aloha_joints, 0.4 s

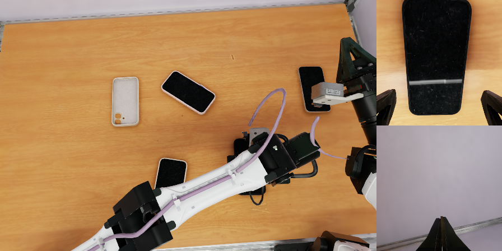R joints -15 71 29 61 -31 -82, 370 -317 334, 92 28 28, -28 -5 96, 0. L joints -68 148 139 -74 -6 -66, 209 -174 53, 15 -6 -99, -5 -100 5, 90. Camera 58 -6 816, 35 -2 -94, -7 -100 -1
[-1.189, 2.580, 2.419, -1.290, -0.109, -1.148, 0.97, -0.256, 1.232, 0.505, 1.061, -0.545, -1.428, 0.00]

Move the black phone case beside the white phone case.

[-1.192, 2.642, 2.486, -1.317, -0.134, -1.141, 0.98, -0.256, 1.232, 0.505, 1.061, -0.545, -1.428, 0.00]
